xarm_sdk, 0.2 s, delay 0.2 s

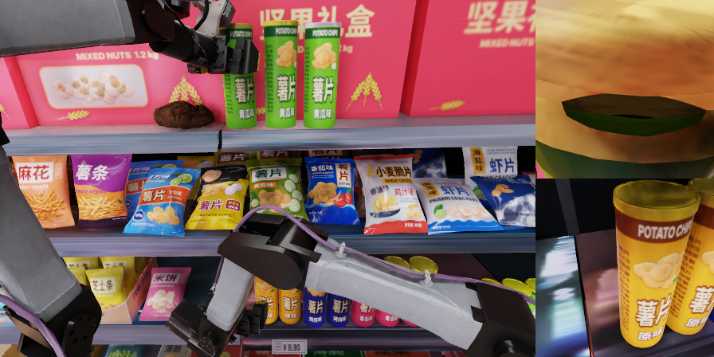R 323 94 -159, 93 -26 -26, -27 -96 1, 93. L 414 87 409, 83 -48 -27, -50 -87 1, 91. Camera -238 -4 427, 92 4 -40, 3 -100 -3
right.set_servo_cartesian([323.2, 94.1, -159.1, 178.2, -74.9, -13.8])
right.set_gripper_position(850)
left.set_servo_cartesian([414.3, 86.7, 408.6, 177.9, -74.2, -27.9])
left.set_gripper_position(835)

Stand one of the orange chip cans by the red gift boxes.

right.set_servo_cartesian([371.4, 72.3, -175.2, 173.4, -78.5, -15.8])
left.set_servo_cartesian([407.9, 90.8, 424.7, 180.1, -78.0, -30.5])
left.set_gripper_position(850)
